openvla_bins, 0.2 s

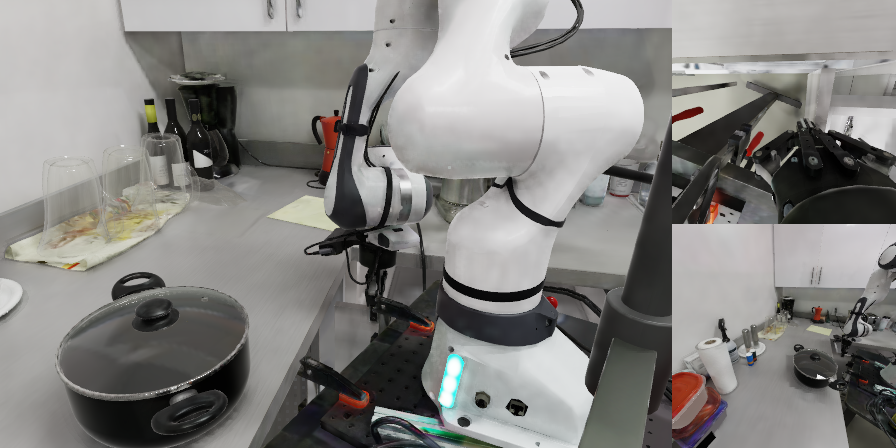R 79 187 945, -3 96 27, 24 -25 94, 3. Camera 491, 0 -92 -38

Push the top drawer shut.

139 120 145 138 129 125 53
